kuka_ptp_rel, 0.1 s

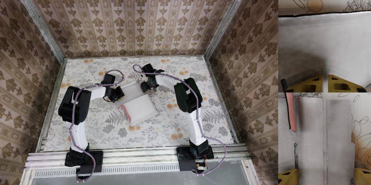R joints 28 129 95 -36 3 2, 450 -78 16, 32 11 -94, 41 -91 4, 55. L joints -19 113 64 -14 21 -49, 385 105 14, 26 -47 -84, 34 -77 54, 0. Camera -146 25 935, 52 -3 -86, -5 -100 1

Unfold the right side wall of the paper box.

R: PTP_REL {A1 -0.56, A2 -0.26, A3 -0.47, A4 0.02, A5 -0.16, A6 -0.56}
R: GRIP(55.7)
